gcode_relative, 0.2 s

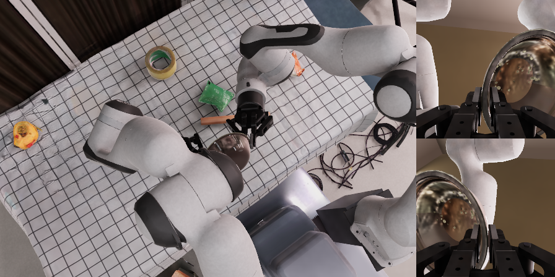R 361 59 283, -75 48 45, -41 -88 25, 9. L 361 188 288, -76 -48 44, 41 -88 -24, 8. Camera 227 242 1184, 20 -10 -97, -44 -90 0

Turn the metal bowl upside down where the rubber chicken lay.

T1 G91 G1 X-0.9 Y-1.0 Z-0.5 A-0.1 B0.1 C0.0 S41.6
T2 G91 G1 X0.9 Y-0.6 Z0.7 A0.2 B0.1 C0.3 S0.2
